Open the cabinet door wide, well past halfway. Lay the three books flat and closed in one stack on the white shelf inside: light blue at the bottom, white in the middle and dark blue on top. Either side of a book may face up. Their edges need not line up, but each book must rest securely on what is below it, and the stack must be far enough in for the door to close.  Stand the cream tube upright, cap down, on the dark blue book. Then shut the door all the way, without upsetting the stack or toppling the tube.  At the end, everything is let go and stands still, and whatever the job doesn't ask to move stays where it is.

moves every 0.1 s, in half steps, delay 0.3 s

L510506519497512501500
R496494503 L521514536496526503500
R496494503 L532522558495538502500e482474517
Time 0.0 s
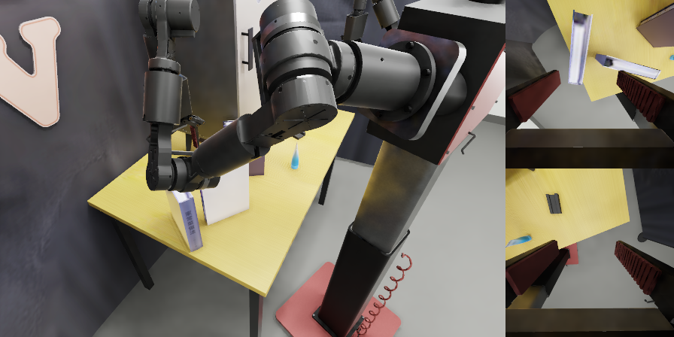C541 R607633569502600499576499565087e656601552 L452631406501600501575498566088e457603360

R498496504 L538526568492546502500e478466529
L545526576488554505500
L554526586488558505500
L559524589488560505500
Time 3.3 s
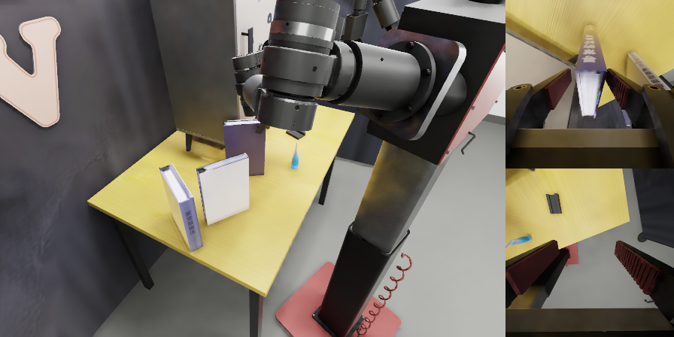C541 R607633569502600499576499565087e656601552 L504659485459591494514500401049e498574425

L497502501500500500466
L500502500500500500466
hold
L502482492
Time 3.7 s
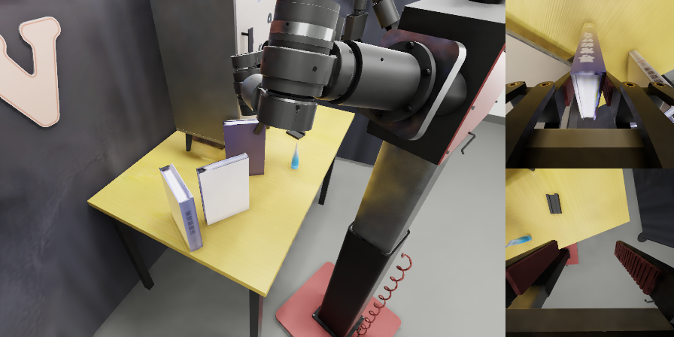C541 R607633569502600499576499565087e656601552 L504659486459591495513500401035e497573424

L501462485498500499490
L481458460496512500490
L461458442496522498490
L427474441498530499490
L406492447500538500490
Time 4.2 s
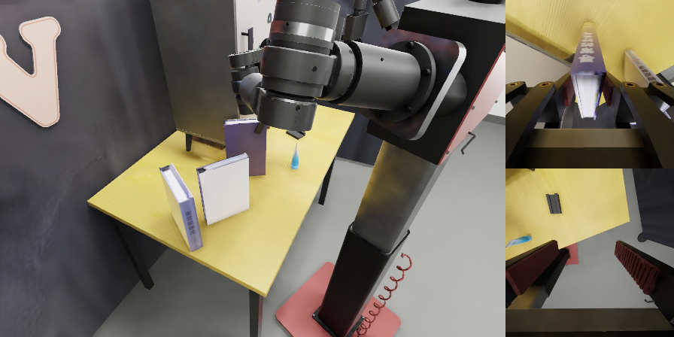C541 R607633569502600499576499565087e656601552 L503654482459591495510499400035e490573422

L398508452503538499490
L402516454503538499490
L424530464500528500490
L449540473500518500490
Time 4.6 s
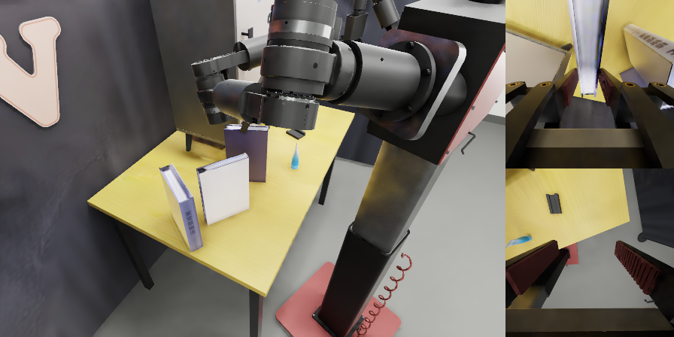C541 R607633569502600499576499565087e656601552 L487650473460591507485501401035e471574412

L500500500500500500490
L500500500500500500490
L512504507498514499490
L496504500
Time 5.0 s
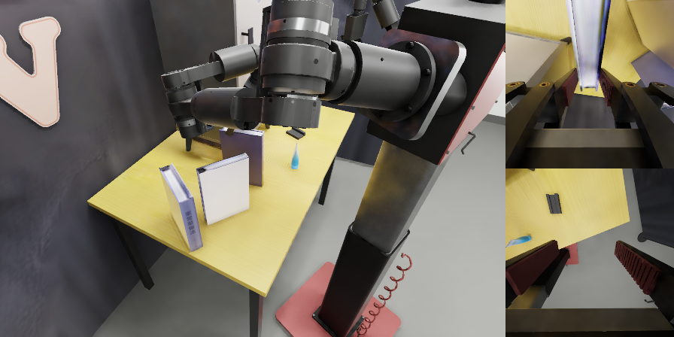C541 R607633569502600499576499565087e656601552 L479652470460591512479503402036e460575402

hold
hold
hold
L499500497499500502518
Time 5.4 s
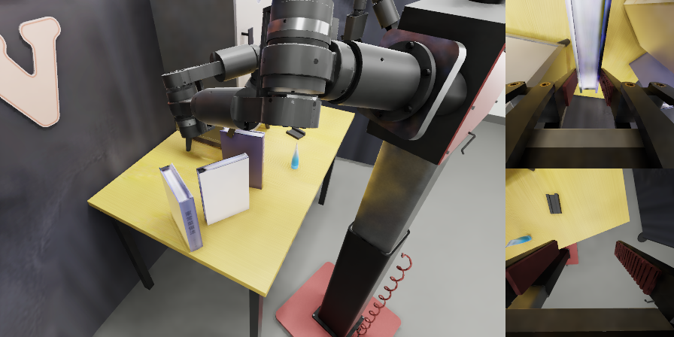C541 R607633569502600499576499565087e656601552 L481652471462591514472503404035e460575402

L501500498500500500518
L500500500500502500517
L500502500500500500508
hold
hold
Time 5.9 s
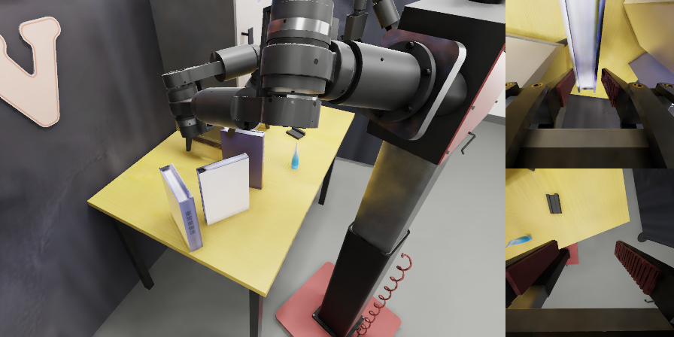C541 R607633569502600499576499565087e656601552 L481652471461591514472502404051e460575402

hold
L500498500500500500535
L502496501500500500535
L504494497500500500527
L504492497500500500509
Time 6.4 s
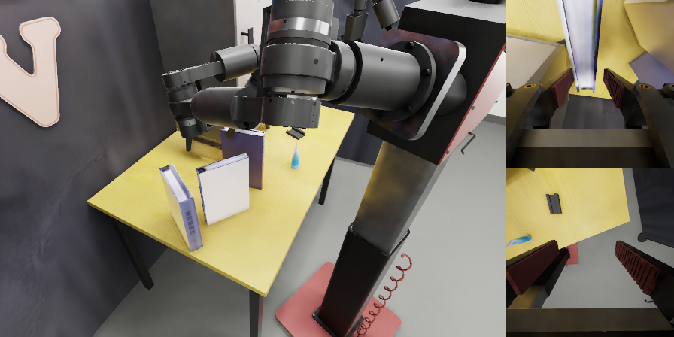C541 R607633569502600499576499565087e656601552 L481652471461591514472502404059e460575402

L503494499
hold
hold
hold
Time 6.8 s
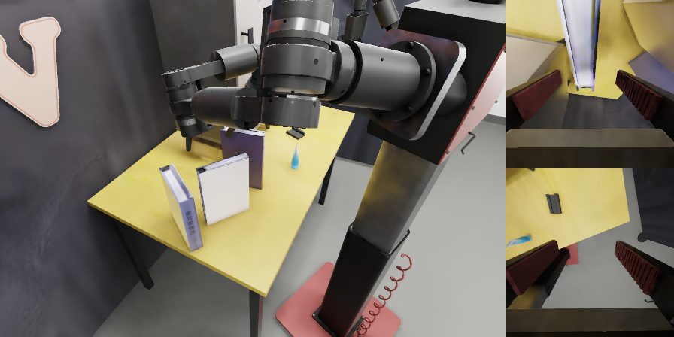C541 R607633569502600499576499565087e655600552 L481651470461591513472502404086e460575402

R466496491501496503500 L496484495506504510500
R434492483502494505500 L493468492513506518500
R401484472504490509500 L487466477519510528500
R385476465503488511500e442470503 L483468464523512537500
R380468458503486511500e437462503 L482480431526512545500
R381462454504486509500 L482488406527510551500
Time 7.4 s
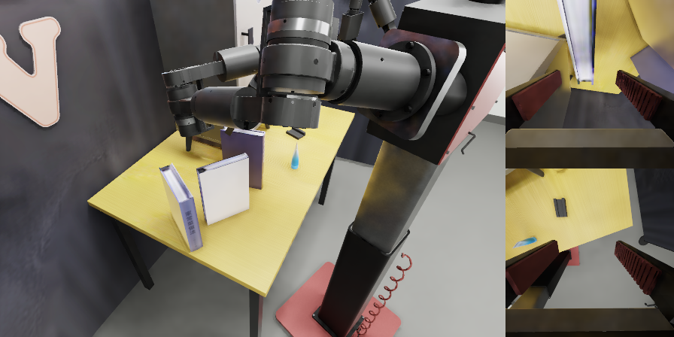C541 R596631566498600501574501568087e648598551 L480645469451584523468508405086e461576402

R385454447506488510500 L492498384524510549500e537598456
R389448440506488510500 L500500373521510545500e546634414
R396440435504488509500 L504512361517510536500
R401434431505488507500e423442479 L504520357513510527500
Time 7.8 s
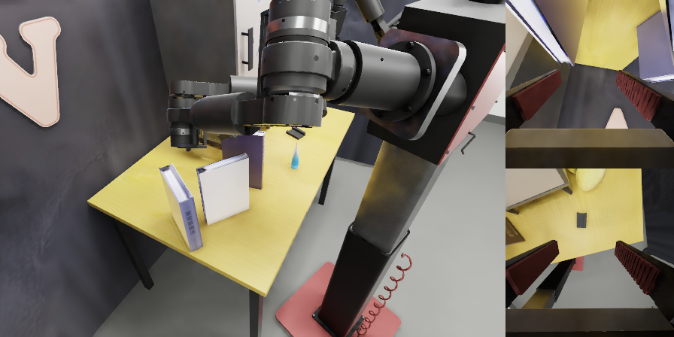C541 R572624557491599504568504574087e634591549 L475640452428556541459514410086e464586394

R407430427505488507500e425436475 L497528358507514520500
R414428427505488507500 L489532365503518515500
R419424422504490505500 L477542365497522510500
R422420422506490506500 L469546372492528507500
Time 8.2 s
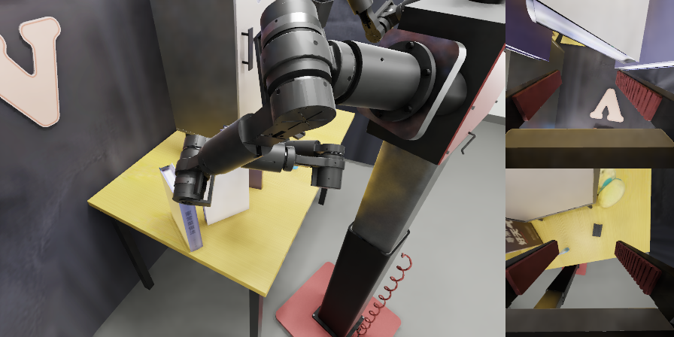C541 R552611544485599506561504579087e618581544 L476642426422534553448513415086e467605371

R425416419506490506500 L455548372486532501500
R431418417506490506500 L445542378478536499500e407370352
R433416414506490506500 L439528390474536497500e414324347
R435416413506490506500 L437516405472534497500
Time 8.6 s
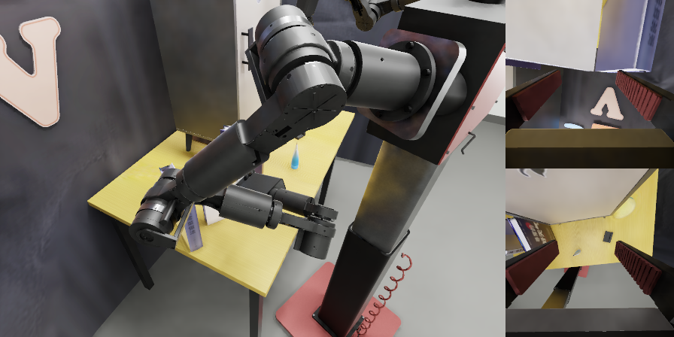C541 R536596528481598508556504583087e603567534 L471651401433533566432509427086e456597342

R438416412507490508500 L447504430477526497500
R441416411507492508500 L459498450480520499500
R444418413508492506500 L477496474489510499500
R449420418508492506500 L490496490e502468483
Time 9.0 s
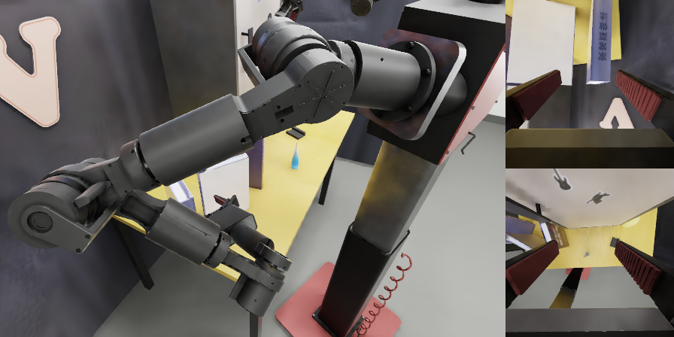C541 R523580511476596511550502587087e593551521 L461656382451548573417502444086e443569319

R459436433506492506500
R470450445504494505500
R484474471
R497492489
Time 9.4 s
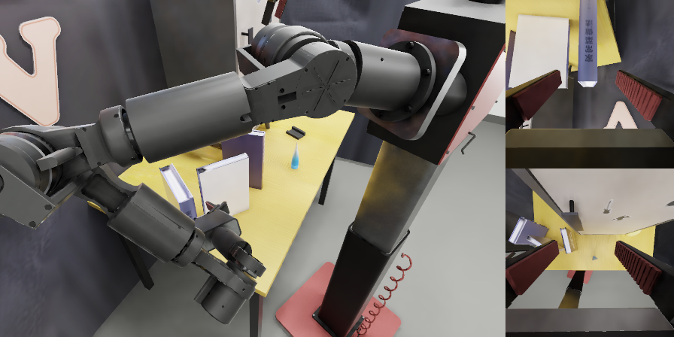C541 R513564495471595514545500589087e588537508 L458656379455551573415500447086e441555314

R501498498
hold
hold
R483522511500500500488
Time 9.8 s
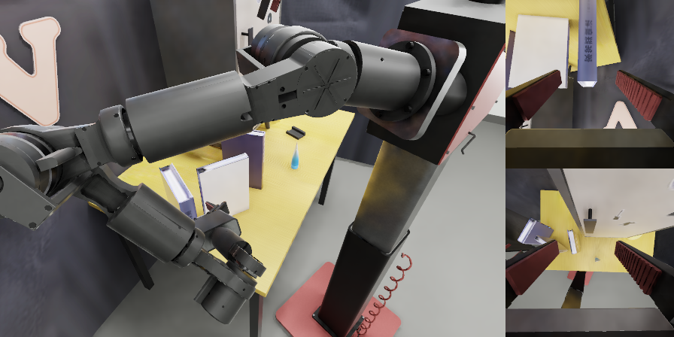C541 R511561491470594515543500590087e587533503 L458656379455551573415500447086e441554314

R466542520500502500488
R459556526500502500479
R458558527500500500489
R462554525500500500485
R468548521500502500492
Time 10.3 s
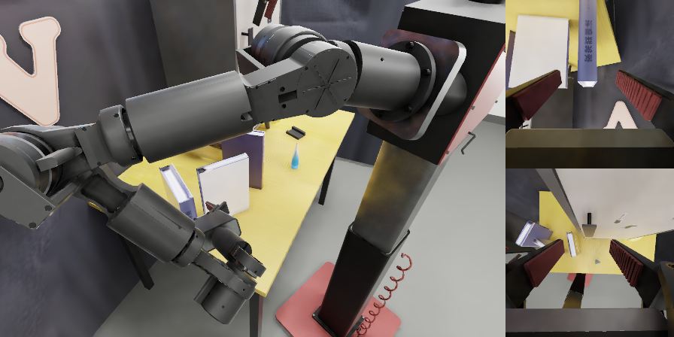C541 R505567494469594515544500590069e587535504 L458656379455551573415500447086e441554314

R482530513500502500460
R493514505501500498466
R497504501500500500477
R500502500500500500491
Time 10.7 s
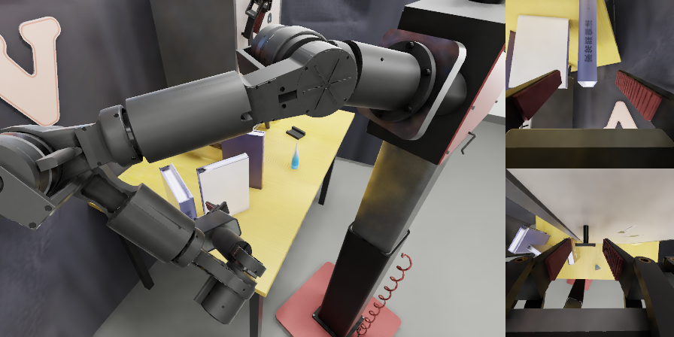C541 R499577499469594515545500589043e587538505 L458656379455551573415500447086e441554314

R500502500500500500491
R500500500500500500491
R514500496500494500490
R527500492500490500490
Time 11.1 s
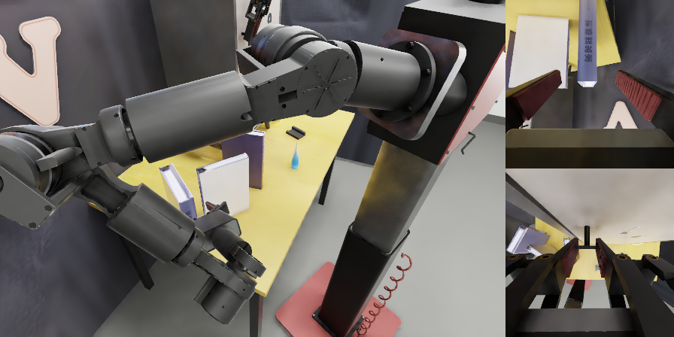C541 R498577498469594515544500590029e587539505 L458656379455551573415500447086e441554314

R542500489500484500490
R552500487500480500490
R573502487500474500490
R588502488500468500490
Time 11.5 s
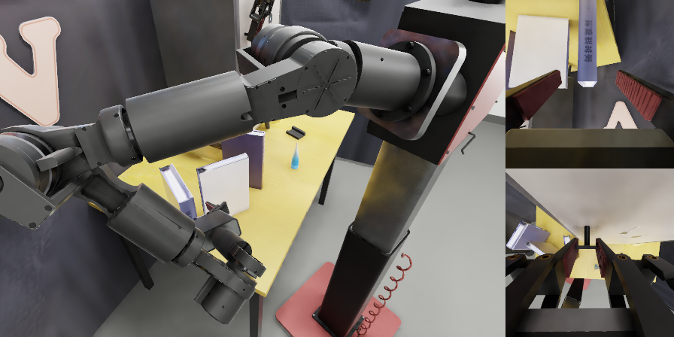C541 R503577497468594513539500592029e588544509 L458656379455551573415500447086e441554314

R599502494500464500490
R603502499501464498490
R605502507501464498490
R603500510500462500490
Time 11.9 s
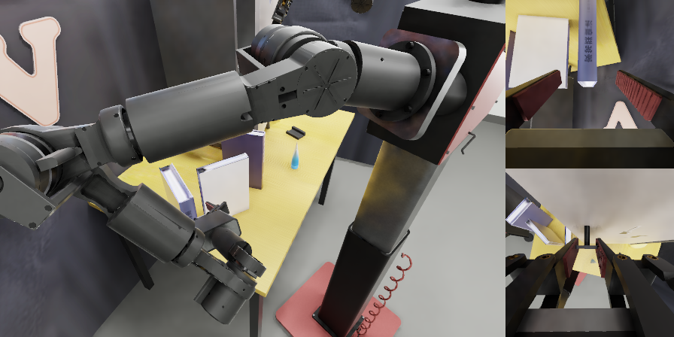C541 R520577493466594506517500599029e591553517 L458656379455551573415500447086e441554314

R604502522500462500490
R603502528500462500490e542520570
R599500535499464502490e550512581
R599500544502464501490
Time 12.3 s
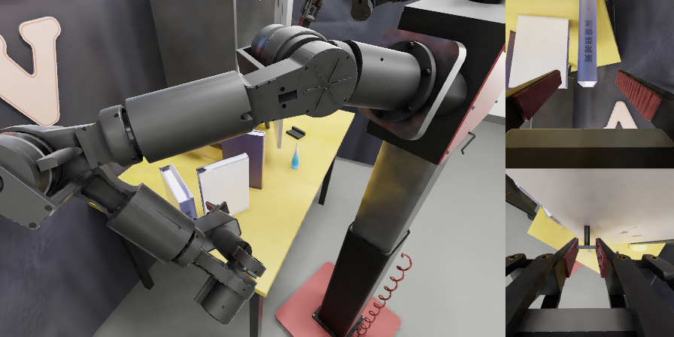C541 R542577495467594496489500599029e597560528 L458656379455551573415500447086e441554314

R595500551502464501490
R591500554500464500490e564510575
R588500561500464500490e577504585
R586502569500464500490
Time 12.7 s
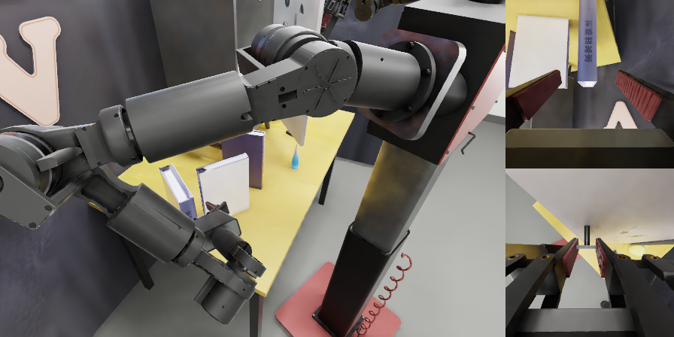C541 R563577502469594487462500593029e607564541 L458656379455551573415500447086e441554314

R580500575500464500490
R575500576500466500490e597500573
R569500583500466500490e610492575
R565502590500466500490
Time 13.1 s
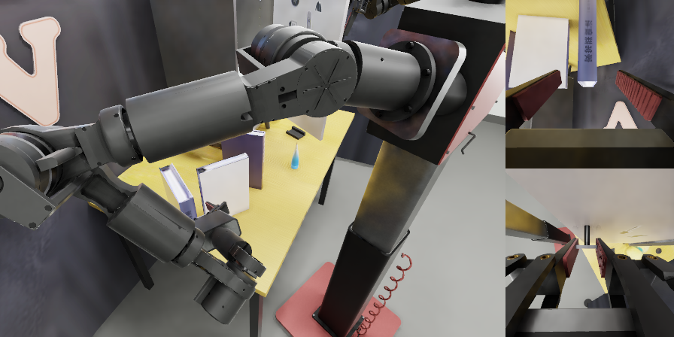C541 R580577515474594479438500578029e621565555 L458656379455551573415500447086e441554314

R553500583498470499490
R543500573498476499490e584482538
R529500556498484499490e580474536
R521500545501488498490
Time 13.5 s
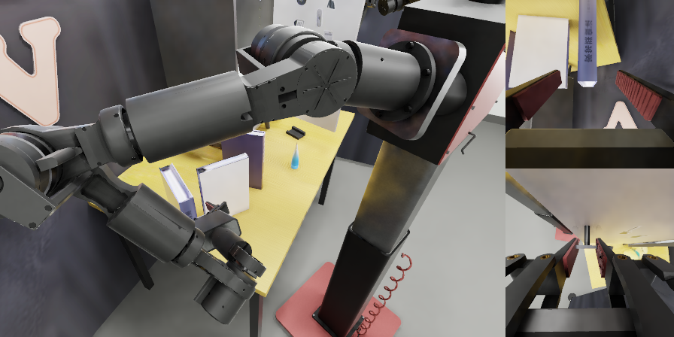C541 R594577532480594472419500558029e638564566 L458656379455551573415500447086e441554314

R510500524
R502500508e517492507
Re513494505
hold
